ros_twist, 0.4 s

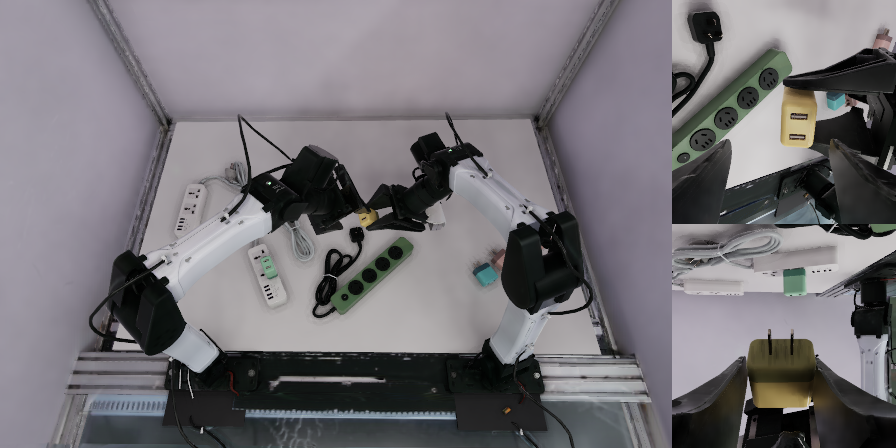R 299 -47 175, -12 63 -77, -99 -17 1, 41. L 288 3 208, 46 -47 -75, 18 -78 60, 65. Camera -152 10 945, 49 3 -87, 1 -100 -3

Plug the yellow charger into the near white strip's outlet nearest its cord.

right_twist: {linear: {x: 0.000, y: 0.000, z: 0.000}, angular: {x: 0.00, y: 0.00, z: 0.00}}
right_gripper: {position: 0.000}
left_twist: {linear: {x: 0.001, y: -0.001, z: -0.001}, angular: {x: -0.01, y: 0.00, z: 0.01}}
left_gripper: {position: 0.065}
